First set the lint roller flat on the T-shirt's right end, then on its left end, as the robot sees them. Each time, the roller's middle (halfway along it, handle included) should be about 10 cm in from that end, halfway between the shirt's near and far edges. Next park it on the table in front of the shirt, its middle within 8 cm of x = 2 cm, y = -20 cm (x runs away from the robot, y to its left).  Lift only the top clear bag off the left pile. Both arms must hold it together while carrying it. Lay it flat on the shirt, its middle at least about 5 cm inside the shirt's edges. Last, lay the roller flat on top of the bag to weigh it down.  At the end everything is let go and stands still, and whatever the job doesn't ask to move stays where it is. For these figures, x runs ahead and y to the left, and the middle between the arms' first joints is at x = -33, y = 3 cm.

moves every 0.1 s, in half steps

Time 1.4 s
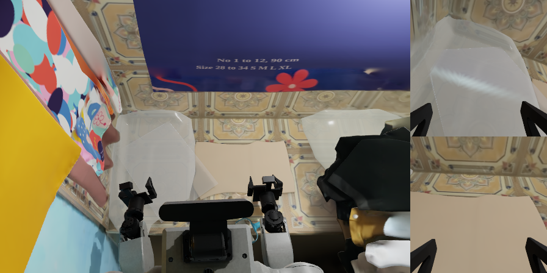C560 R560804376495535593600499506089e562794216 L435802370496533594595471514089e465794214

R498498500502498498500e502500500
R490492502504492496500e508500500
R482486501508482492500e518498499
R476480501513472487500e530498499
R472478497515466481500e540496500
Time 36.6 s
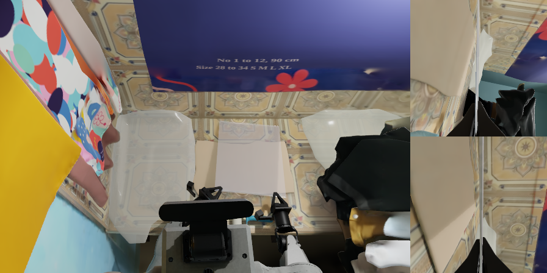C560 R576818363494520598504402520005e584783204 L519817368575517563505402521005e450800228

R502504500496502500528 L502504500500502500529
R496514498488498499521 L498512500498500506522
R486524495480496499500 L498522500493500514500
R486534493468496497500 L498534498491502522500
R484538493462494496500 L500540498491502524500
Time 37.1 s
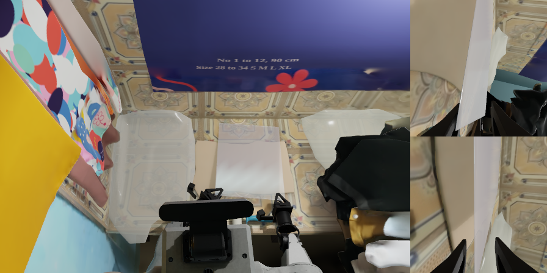C560 R579826362497539592501408539028e585783205 L519823366574529560517405525030e449800229

R484538493462494496500 L498542498491502526500
R484538495464494494500 L496544500491500528500
R482526491472494497500 L498532496493500522500
R483512487482494499500 L498524494495500516500
R483500475492494500500 L495512484498500508500
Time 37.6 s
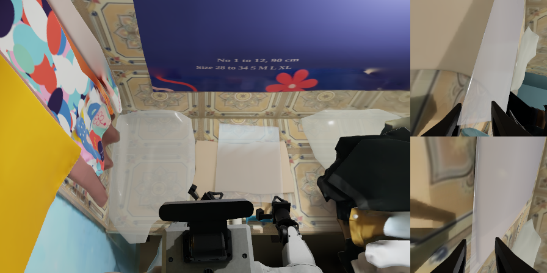C560 R579832360498560580497420560028e590784209 L519832364568546557535411530030e448801229

R484498465 L491502476
R482492459494496502500e493482468 L487488471
R480484463492498502500e491484472 L487480471
R461468466480500503500 L472454499500494498500e511494478
R446462464466502502500 L457436524502488496500e516498493
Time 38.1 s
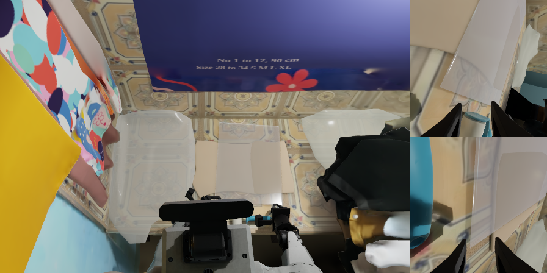C560 R577831352499568574497426568028e590781204 L516829359567548556536412531030e446799225

R426458461454502502500 L427426561506480492500
R416464460450502502500 L416424578511478488500
R439472477466500500500 L441454557508484492500
R445478482468500501500 L444470554506484494500
R441490469460500500500 L445476556506484492500
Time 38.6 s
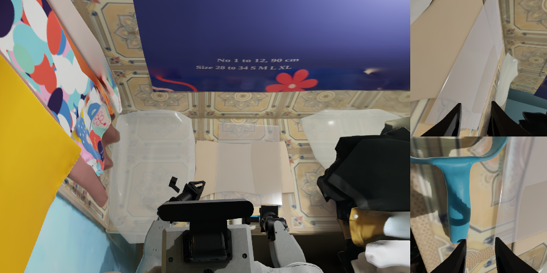C560 R562825341503592540502460592028e589788215 L498816373560540569527409530030e447800228

R449492478472498503500 L446484550506486494500
R466490498488498501500 L462490538504490496500
R488494497 L493494514
R488498495 L500498506
R486500495 L500500504
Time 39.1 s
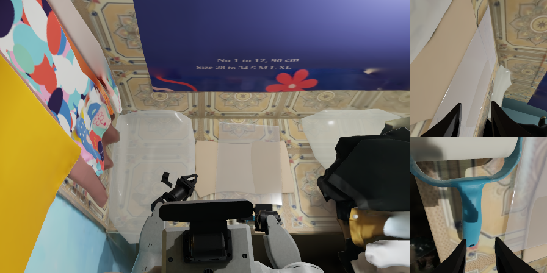C560 R559824340504595531503469595028e588791221 L492814378557538573524407529030e447801231

R486500495
R486500495
R492500496
R496500498
hold
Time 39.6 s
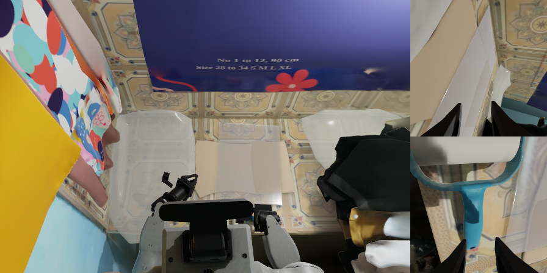C560 R558824339503595530502470595028e588791221 L492814379557538573523407530030e447801231

hold
hold
hold
hold
R498506500500498500519
R498512502500498502519
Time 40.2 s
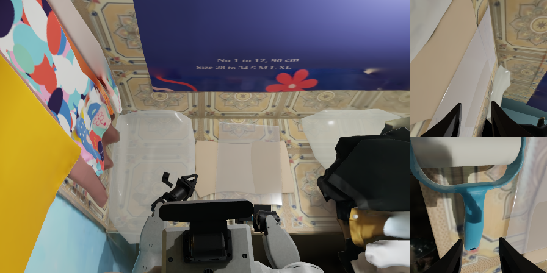C560 R557824339503595530502470595036e588791221 L492814379557537573523407530030e447801231

R500514502500498502511
R502516502
R502516502
R502514502
R500514504e510498502
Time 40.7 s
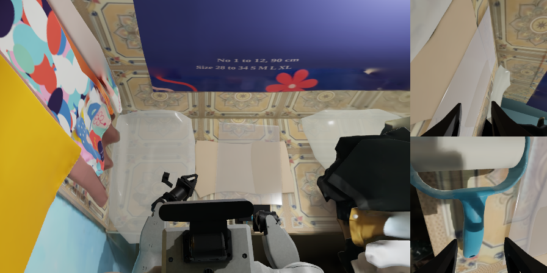C560 R556827340501595531501469595046e588791221 L492814379557537573523407530030e447801231

R500516504e512498503
R502516502
R508516504
R506516504
R504514504
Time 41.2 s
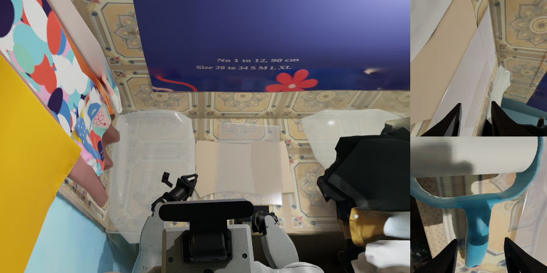C560 R556831340501595530501470595046e588791221 L492814379557537573523407530030e447801231

R502514502
R502516504
R504516504
R502514504
R502514506
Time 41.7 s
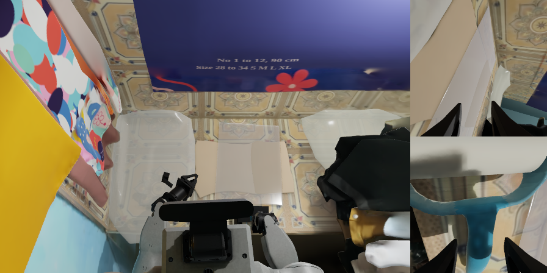C560 R556834341501595530501470595046e588791221 L492814379557537573523407530030e447801231

R500514506
R500510504
R500504502
hold
hold
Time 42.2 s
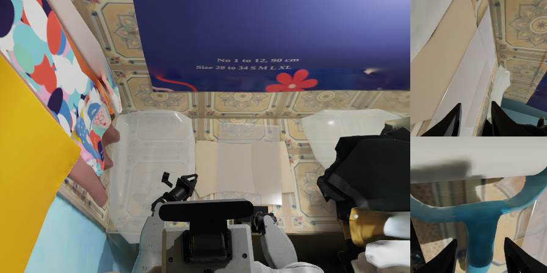C560 R556835341501595530501470595046e588791221 L492814379557537573523407530030e447801231

R502500502500498500460
R502500502500498500460
R502500500500500500467
R502500500500500500473
R502500500500500500473
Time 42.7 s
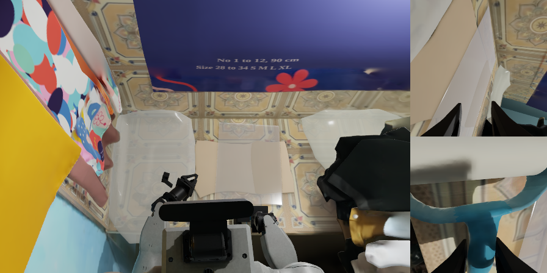C560 R556835341501595530501470595027e588792222 L492814379557537573523407530030e447801231

R502500500500500500473
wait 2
R500490502
R500478502
R501448520
R502422538
R505426578506502498490
R506446600506502498490
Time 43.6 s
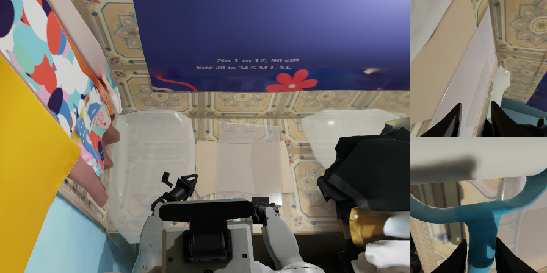C560 R556824349500596529500471596027e589795232 L492814379557537573523407530030e447801231

R504472624504504500490
R506486644e499526646
R503492664e495520664
R502492682502502500490e490512680
R507492695e484504687
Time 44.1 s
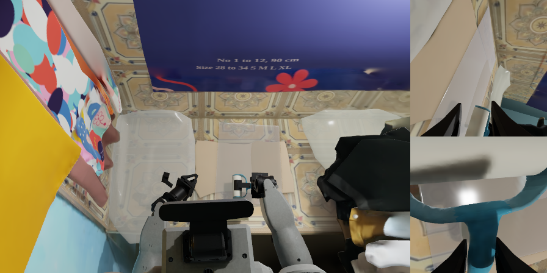C560 R557823374501595530503470595027e587799258 L492814379557537573523407530030e447801231

R509492707502504498490e477494693
R505502698e474488681
R504510688502504500490e471484667
R501522656e470484633
R499530622e474486599
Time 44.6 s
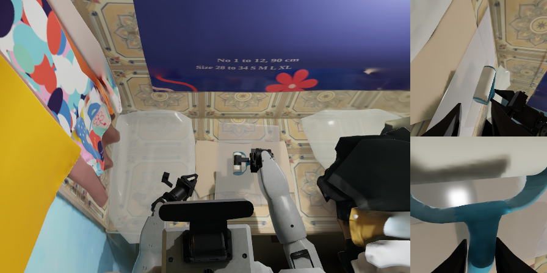C560 R559827403502595530504470595027e584798283 L492814379557537573523407530030e447801231

R497530572e484492555
R495526526
R494518498
R494516496
R494506498
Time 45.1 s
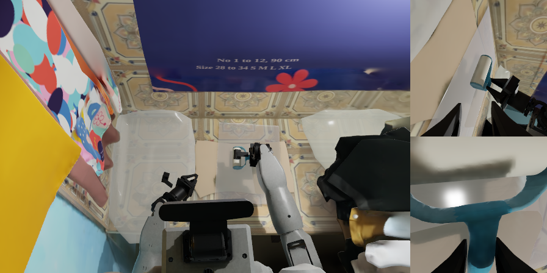C560 R559833410503595530505470595027e582797289 L492814379557537573523407530030e447801231

R494500500
R494500500
R494500500
R496500500
hold
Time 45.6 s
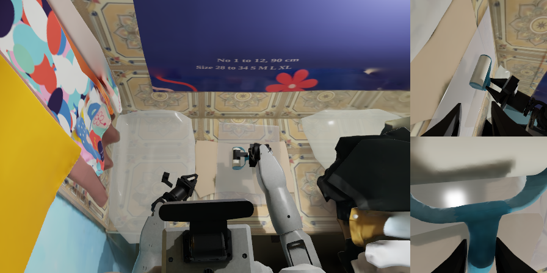C560 R559833409502595530505470595027e582798289 L492814379557537573523407530030e447801232

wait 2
R500500500502500500527
R500500500502500500527
R500498500500500500524
R500500500498500500506
hold
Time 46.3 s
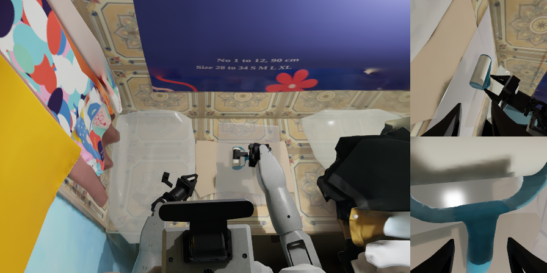C560 R559832410502595531505469595052e582798289 L492814379557537573523407530030e447801232

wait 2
R500498498502500500500
R500496496
R500482494506502500500
R500472490508502498500
R503458486514500499500
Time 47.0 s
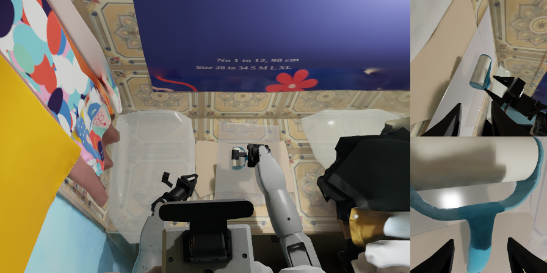C560 R556828409501594535504465594053e582798286 L492814379557537573523407530030e447801232

R507450484516500499500
R511446480518502499500
R509446480518502497500
R507454484514502497500e525498475
R507464488512500499500e525496481
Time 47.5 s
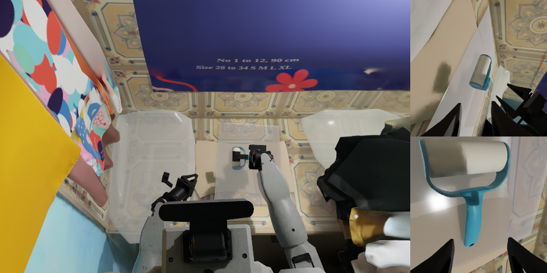C560 R557816405502588547504453588053e586799280 L492814379557537573523407530030e447801232

R510476494508500498500
R506486496
R504496496
R506500498
R504500500
R504500500
R506500500
R504500500
